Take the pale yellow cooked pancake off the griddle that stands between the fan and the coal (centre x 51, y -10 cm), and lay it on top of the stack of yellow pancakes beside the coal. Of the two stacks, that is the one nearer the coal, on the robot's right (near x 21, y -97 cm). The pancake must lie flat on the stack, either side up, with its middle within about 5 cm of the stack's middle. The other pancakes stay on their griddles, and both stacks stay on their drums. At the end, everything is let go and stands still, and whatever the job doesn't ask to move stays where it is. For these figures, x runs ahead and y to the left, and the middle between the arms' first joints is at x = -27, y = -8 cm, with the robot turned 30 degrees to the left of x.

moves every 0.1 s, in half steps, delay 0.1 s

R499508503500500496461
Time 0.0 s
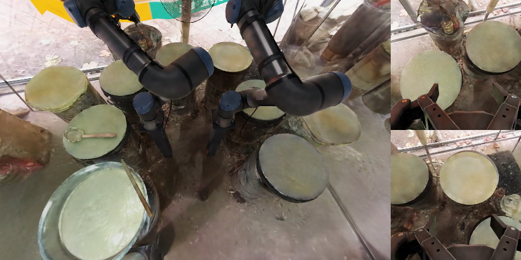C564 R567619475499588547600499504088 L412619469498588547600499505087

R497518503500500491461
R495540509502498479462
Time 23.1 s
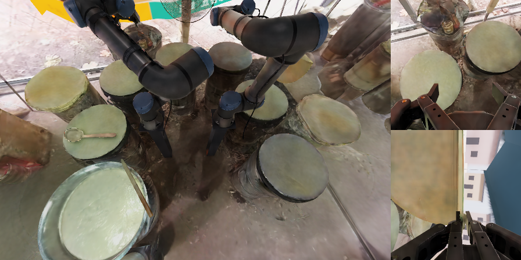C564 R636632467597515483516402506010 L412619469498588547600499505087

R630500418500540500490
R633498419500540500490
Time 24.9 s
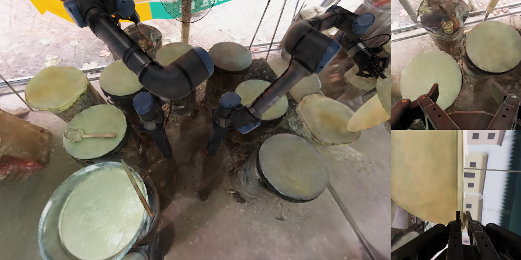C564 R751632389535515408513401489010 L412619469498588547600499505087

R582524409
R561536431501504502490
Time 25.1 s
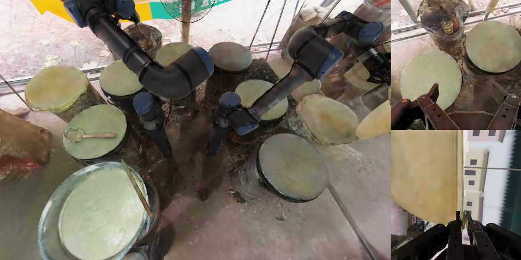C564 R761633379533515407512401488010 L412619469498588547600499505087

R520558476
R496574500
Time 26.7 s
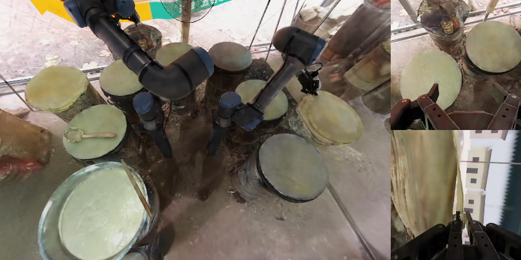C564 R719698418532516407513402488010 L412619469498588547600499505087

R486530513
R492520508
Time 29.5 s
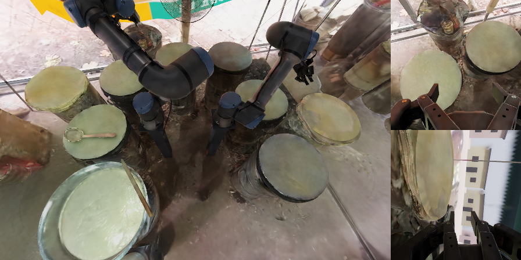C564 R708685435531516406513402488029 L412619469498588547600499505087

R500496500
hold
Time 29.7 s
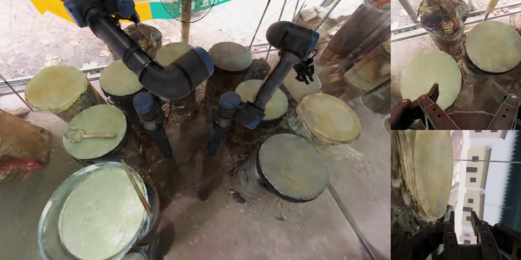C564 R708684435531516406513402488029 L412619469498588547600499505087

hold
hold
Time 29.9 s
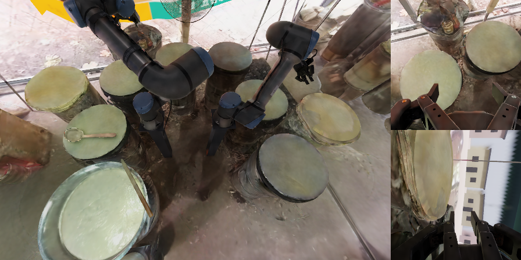C564 R708684436531516406513402488029 L412619469498588547600499505087

hold
hold
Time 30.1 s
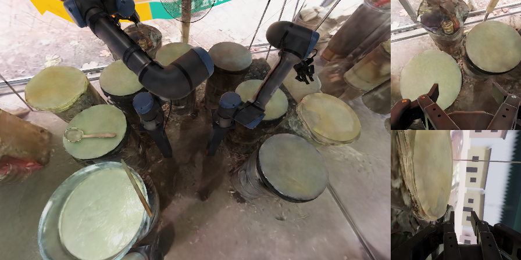C564 R708684436531516406513402488029 L412619469498588547600499505087

hold
hold
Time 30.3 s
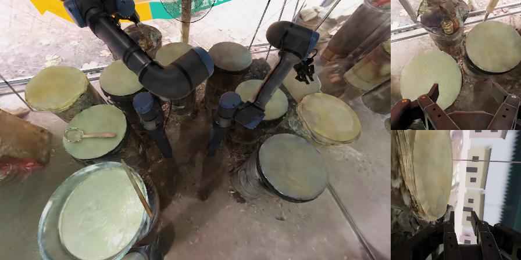C564 R708684436531516406513402488029 L412619469498588547600499505087

hold
hold
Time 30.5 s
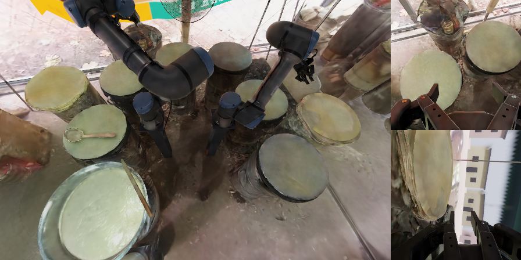C564 R708684436531516406513402488029 L412619469498588547600499505087

hold
hold
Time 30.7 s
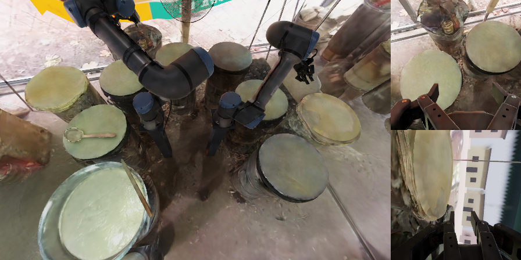C564 R708684436531516406513402488029 L412619469498588547600499505087

done
